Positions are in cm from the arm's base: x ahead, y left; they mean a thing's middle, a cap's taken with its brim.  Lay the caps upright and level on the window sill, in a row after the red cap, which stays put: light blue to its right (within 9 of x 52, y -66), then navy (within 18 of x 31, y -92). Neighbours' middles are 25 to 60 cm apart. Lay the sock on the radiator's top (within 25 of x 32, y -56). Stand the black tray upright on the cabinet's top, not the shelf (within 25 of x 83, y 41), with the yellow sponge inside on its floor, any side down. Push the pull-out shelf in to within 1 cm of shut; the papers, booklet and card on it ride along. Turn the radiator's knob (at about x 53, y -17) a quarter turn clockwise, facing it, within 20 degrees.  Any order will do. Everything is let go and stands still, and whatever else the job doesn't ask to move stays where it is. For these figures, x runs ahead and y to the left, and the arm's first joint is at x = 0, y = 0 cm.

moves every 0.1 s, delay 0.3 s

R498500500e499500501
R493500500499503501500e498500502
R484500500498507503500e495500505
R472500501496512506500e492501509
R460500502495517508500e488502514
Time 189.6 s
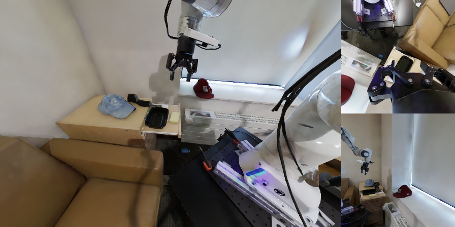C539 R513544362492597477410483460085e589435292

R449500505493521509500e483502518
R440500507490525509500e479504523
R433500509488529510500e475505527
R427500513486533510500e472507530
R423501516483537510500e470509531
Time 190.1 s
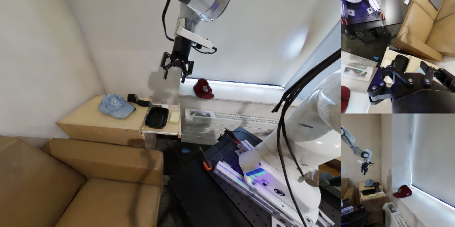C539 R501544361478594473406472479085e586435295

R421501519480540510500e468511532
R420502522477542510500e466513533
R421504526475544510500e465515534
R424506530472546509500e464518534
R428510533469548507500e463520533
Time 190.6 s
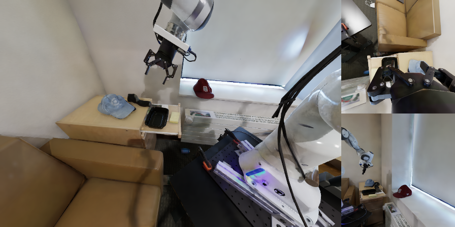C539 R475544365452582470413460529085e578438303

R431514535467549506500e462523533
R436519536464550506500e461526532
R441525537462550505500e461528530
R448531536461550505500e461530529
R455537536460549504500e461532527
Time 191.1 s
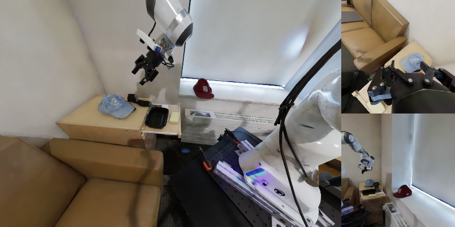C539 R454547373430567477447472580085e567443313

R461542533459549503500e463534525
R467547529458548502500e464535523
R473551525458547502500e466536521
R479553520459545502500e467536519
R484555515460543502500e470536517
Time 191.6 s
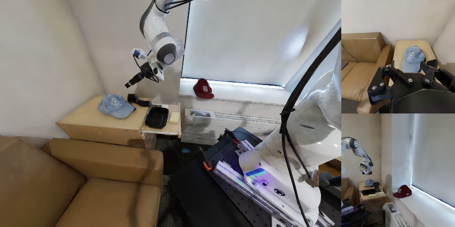C539 R438562384417556497512522597085e554454322

R488555510462541501500e472535515
R491554506464539501500e474534513
R493551502466537500500e476533510
R495547499469533500500e479530508
R496542497473530500500e481528507
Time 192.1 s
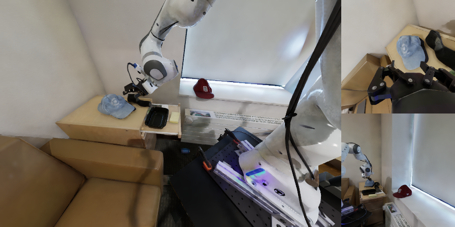C539 R435581387419557512551560562085e545464328

R497536496476526500500e484524505
R498530496480522500500e487521504
R497522497485517499500e490517503
R497514499490512499500e493512502
R496506502494508499500e495508501
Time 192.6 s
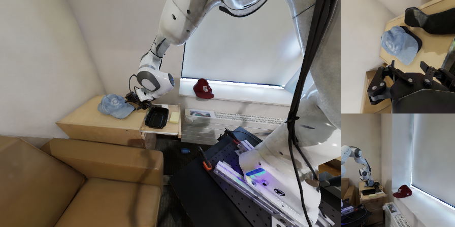C539 R436600384425563520566574512085e538473331

R495501503496506500500
R495498503498504500500
R496498503498503500500
R496498502499503500500
R496499502
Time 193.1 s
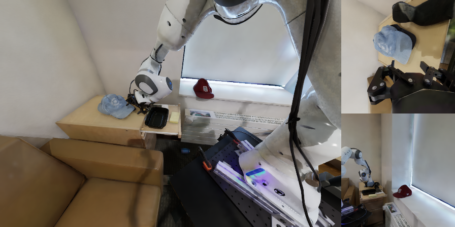C539 R436604383427565521567574500085e537476331

R497499502
R498500502
R499501502
R500501502
R501501502
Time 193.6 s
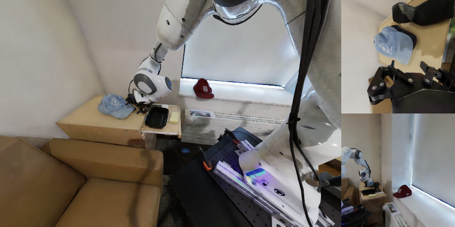C539 R435603383428565522567575498085e536476331

hold
hold
hold
hold
hold
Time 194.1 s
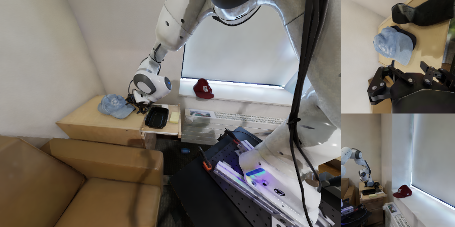C539 R435603384428566523567574498085e536477331

R505510498502499507460
R509522497504499515460
R506525498505498516460
R504525499505498513463
R497516501505498509472
R490507501505498508481
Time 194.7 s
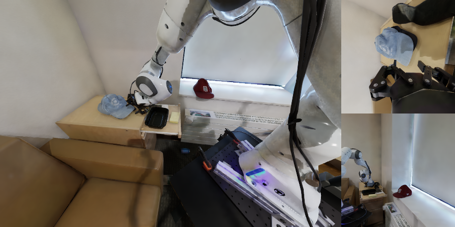C539 R435607384422558524559581498063e535478331

R487501502505498508491
R485499504505498508500
R486499505505499507500
R488500505505499506500
R490500505504499505500
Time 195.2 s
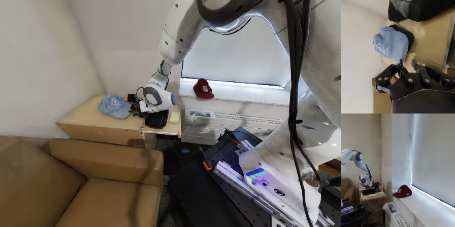C539 R433612384417551525552585500035e534483333

R492499504504499505500
R494499503504499504500
R496499502504499503500
R498499502503499503464
R498499501503499502464
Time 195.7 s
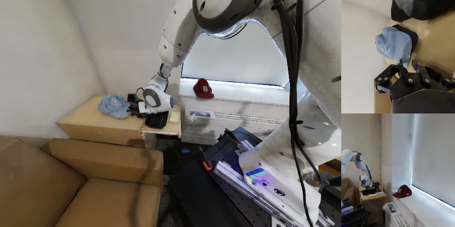C539 R429612385415546525548588501036e533485334

R499498501503499502467
R500499501503499502476
R501500501502500501483
R503502500501500500488
R503502500500500500489
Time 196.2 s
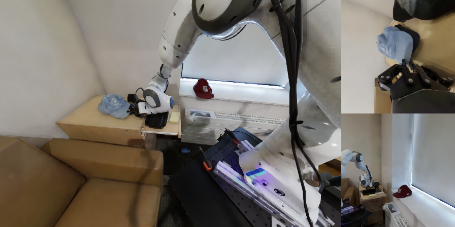C539 R428612386414543526546589504012e533486334

R503501500499500500489
R503501500499500500489
R503501499
R503501499
R502501498
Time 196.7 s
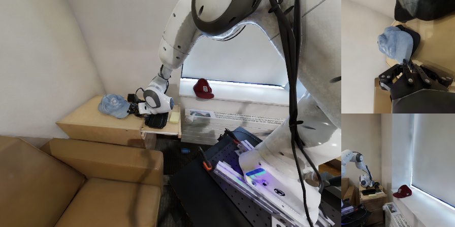C539 R428612386413543526545589505010e533486334

R502501497
R501483497502499507490
R501465498505499515490
R501446498507499522490
R502431499508499525490e526473512
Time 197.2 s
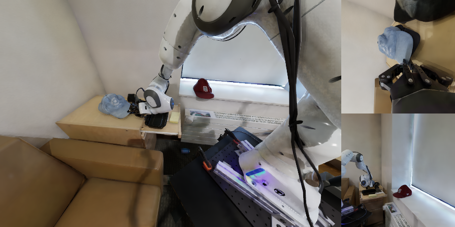C539 R429612386413542527545589504010e533486335

R503420498510498525492e529470511
R503413497511497525494
R504411495512494525495
R503411493512493525500
R502433491509494517500
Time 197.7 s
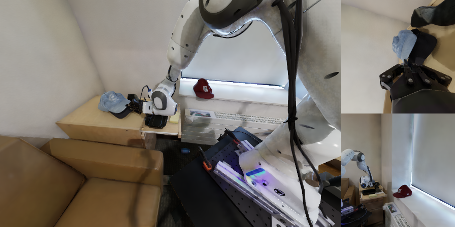C539 R428593387405511528515598514003e539483339

R501457491506495509500
R500475491503496504497e508488498
R498482491502497502497e506491498
R498485492502498502497
R499486494502498501497
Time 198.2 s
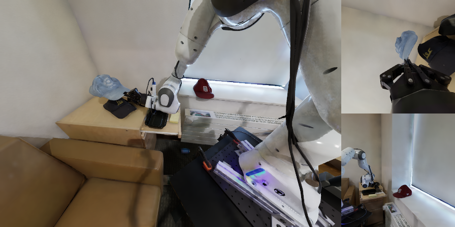C539 R429575388404489524495597523003e544478341

R499488495
R500491497
R500494498
hold
hold
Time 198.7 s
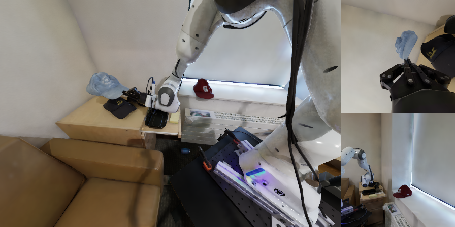C539 R428572386403487523493597525003e545477341

R500503501
R499503501
R499502502
R499502502
R499502502
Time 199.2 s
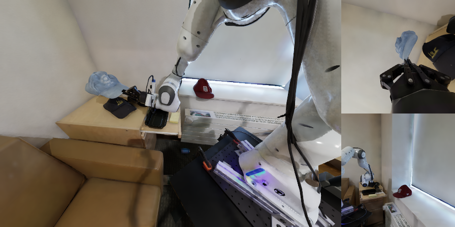C539 R429570385403487522493597525003e546475341

R499502502
R499502501
R499502501
R513500500
R528497499499502501497
R542494498
R541491497
R545487495500502501497
R547483494500502501497
R551481492500503501497e526472496
R543483492e524476496
R545482492501502502497
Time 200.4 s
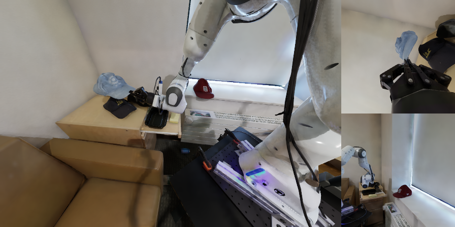C539 R440571386404487525493597523003e550472342

R546482491501503502497
R549482491501503502497
R541484492501502501497
R543483492501502501497
R545482493501503502497
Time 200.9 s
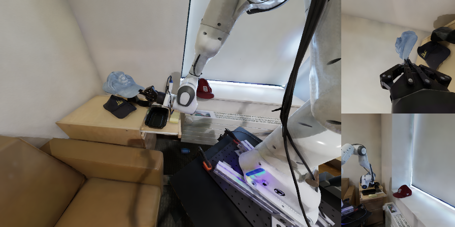C539 R456569386405487528493597521003e558466342

R550481493501503502497
R543483494501503502497
R544483495501503502497
R545482495501503502497
R549481495501503502497
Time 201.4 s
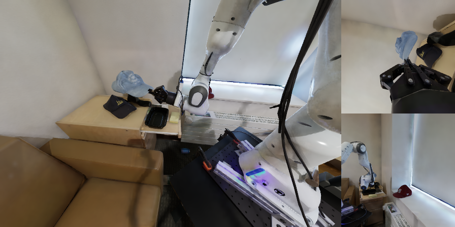C539 R473566384406487531493598520003e565461341

R542482496501502501497
R543482496501503501497
R545481497501503502497
R549481496501504502497
R541483497501503502497
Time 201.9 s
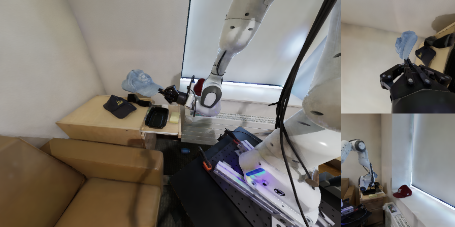C539 R488564383407487534493598520003e571457339

R543483499501504502497
R544482499501504503497
R548482500501505503497
R541484500501505502497
R542484501500505502497
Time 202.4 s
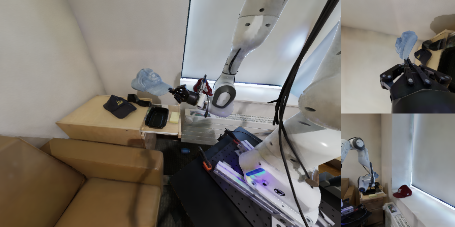C539 R503562382408486537493598520003e577453338

R544484501501505502497
R548483502501506502497
R541484502501506502497
R542484503501506502497
R543484503501506502497
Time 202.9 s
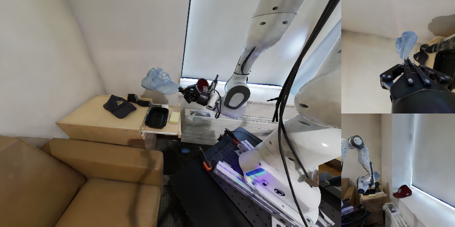C539 R516560383410486542494598519003e583451337

R548484504501507502497
R540485505501506503497
R542486505501507503497
R543486506501507503497
R548487507501508502497
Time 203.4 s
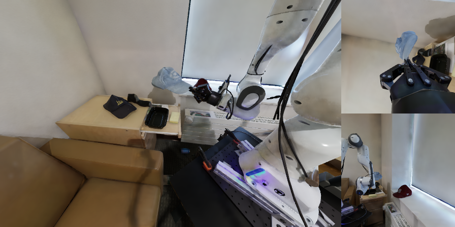C539 R534559384414486548495598519003e590450336

R541487506501507502497
R542487507501508502497
R543487507501508502497
R548487509501509502497
R541487508501508503497
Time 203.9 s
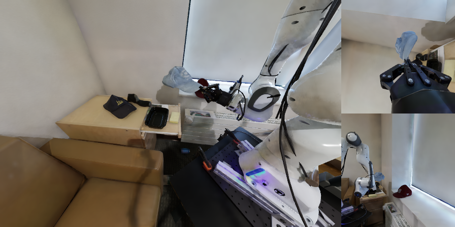C539 R548558386418486555496598519003e597449335

R543488509501508503497
R544489510501508503497
R548490511501509502497
R541491511501508502497
R543492512501508502497
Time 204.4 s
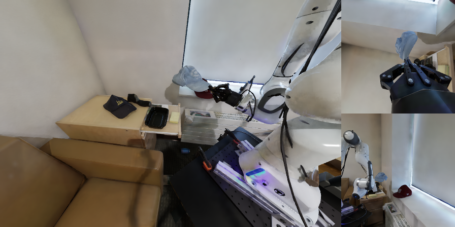C539 R563557388423486563498598520003e602449334

R545492513501508503497
R550493514501508503497
R544494512501507502497
R545496512501507502497
R547497512501507502497
